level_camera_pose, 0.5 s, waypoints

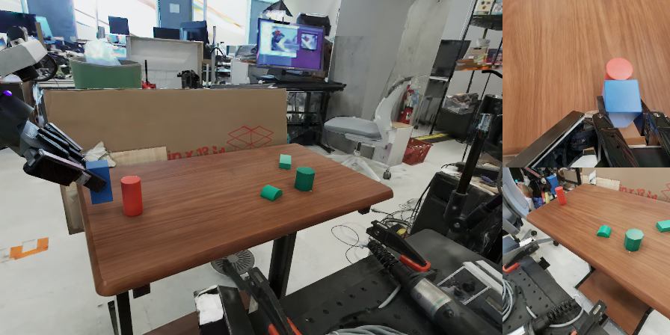R -220 207 393, 62 70 35, 49 1 -87, 29. Camera 275, 3 40 92, 100 -8 0
R445552348562570535549501413029

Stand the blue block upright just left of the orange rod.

R445560347561571535550500413000
